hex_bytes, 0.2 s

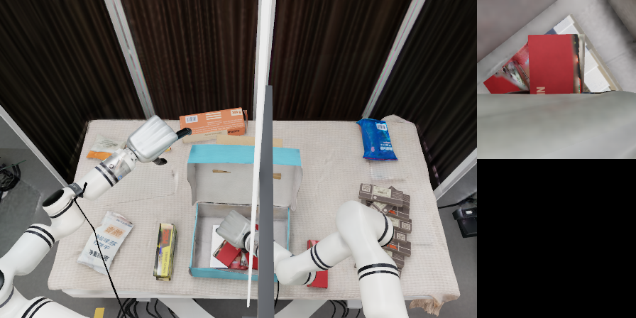R -20 1158 373, -10 98 -19, -78 4 63, 56, tips -20 83 129, -34 129 145, -31 76 88, -43 78 70, -59 76 60. L -169 890 539, 42 87 25, 67 -49 56, 86, tips 2 73 139, 15 144 149, 19 75 87, 34 77 76, 49 78 63. Camera 1200, -1 87 49, 100 1 0

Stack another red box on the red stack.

8018007F38037F77FCB2F80080080080080080080080080080080080080080080080080080080080080022C800800800800800800800800800800800800800800800
